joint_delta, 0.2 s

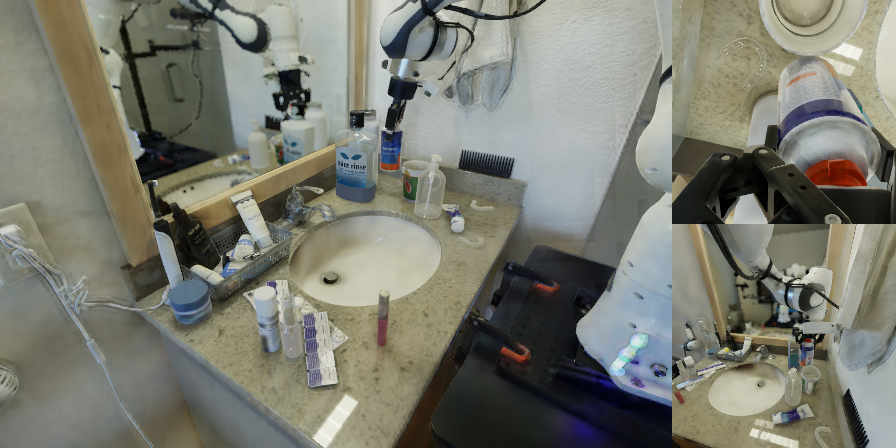R joints -30 30 3 -95 8 130 -53, 638 -303 189, 14 7 -99, -34 94 2, 65. Camera 108 587 489, 55 -66 -50, -77 -64 -1

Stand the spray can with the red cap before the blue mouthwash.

R501542501495501558494460
